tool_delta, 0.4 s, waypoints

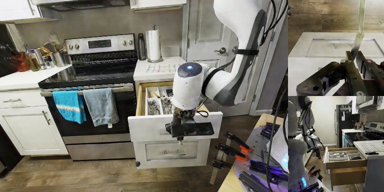R 128 449 476, 1 97 23, -100 1 1, 13. Camera 326, -3 44 90, 100 7 0

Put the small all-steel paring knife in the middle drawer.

R476506543499503501487
